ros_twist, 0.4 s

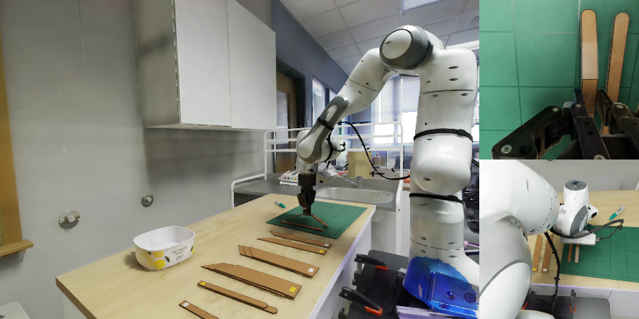R 411 -152 59, 1 1 -100, 7 100 1, 16. Camera 49 797 362, 60 -80 -7, -80 -60 -4

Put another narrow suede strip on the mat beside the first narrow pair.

twist: {linear: {x: -0.001, y: 0.000, z: -0.033}, angular: {x: 0.00, y: 0.00, z: 0.00}}
gripper: {position: 0.000}
